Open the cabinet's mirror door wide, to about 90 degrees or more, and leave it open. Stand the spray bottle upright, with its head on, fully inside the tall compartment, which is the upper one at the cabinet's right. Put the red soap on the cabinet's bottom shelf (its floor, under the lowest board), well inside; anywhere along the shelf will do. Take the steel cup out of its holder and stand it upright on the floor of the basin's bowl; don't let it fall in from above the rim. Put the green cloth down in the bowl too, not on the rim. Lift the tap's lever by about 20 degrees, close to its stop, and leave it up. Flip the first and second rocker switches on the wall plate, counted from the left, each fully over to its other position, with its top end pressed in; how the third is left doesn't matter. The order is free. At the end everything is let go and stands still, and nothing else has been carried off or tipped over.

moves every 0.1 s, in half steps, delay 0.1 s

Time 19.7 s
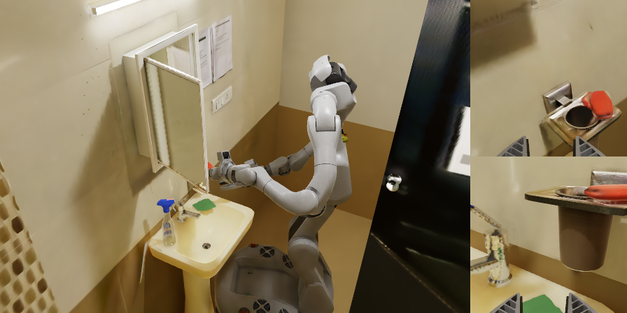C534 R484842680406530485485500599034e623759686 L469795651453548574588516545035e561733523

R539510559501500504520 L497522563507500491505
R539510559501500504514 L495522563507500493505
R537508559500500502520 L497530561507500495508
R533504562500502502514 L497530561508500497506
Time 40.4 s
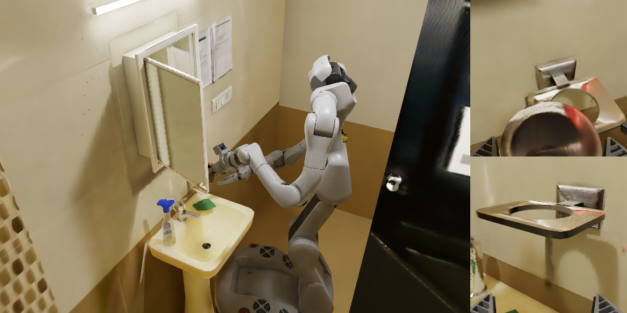C534 R478839692405527484483499599078e619760691 L470810666450567555574500567085e552749548

R501500504 L498556448500488498490
R501500504 L492560447498488498490
L492560449498488500490
L490560447498488500490
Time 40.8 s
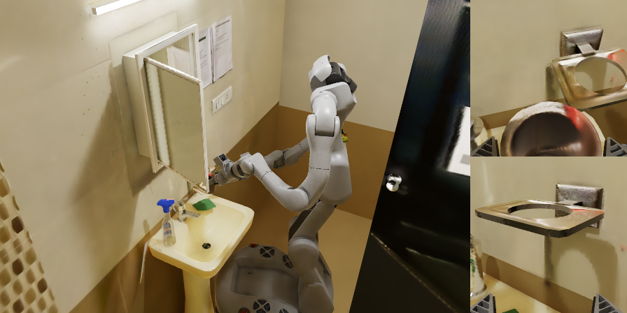C534 R478839693405528484483499599078e619760692 L470820657447567551569499573085e559750543

L492562449498488498490
L490560447498488498490
L490560449498488500490
L490560449498490500490
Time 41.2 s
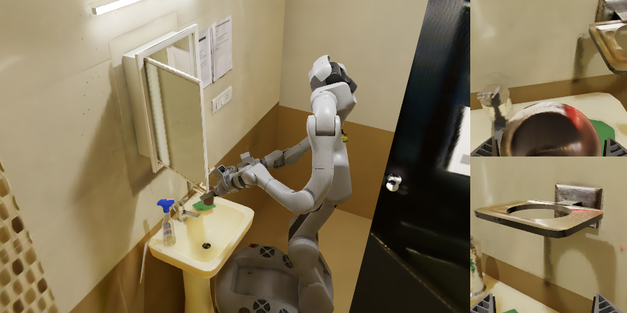C534 R478839693405527484483499599078e619760692 L468831647443568546562499578085e563750541

L493562453498490500490
L491562455498490500490
L494564460498490498490
L495564466498490498490
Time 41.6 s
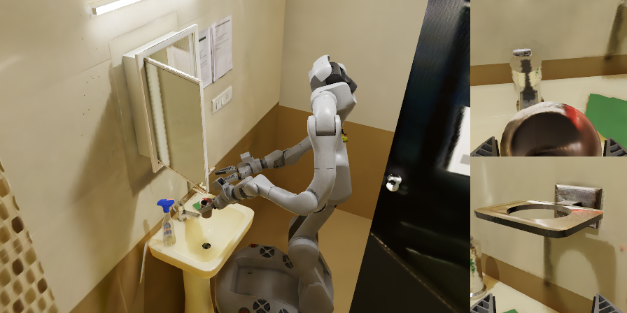C534 R478839693405527484483499599078e619760692 L466841638440568541557500582085e566750540

L496566470500490500490
L496568474500492500490
L497570478500492500490
L495568481500492500490
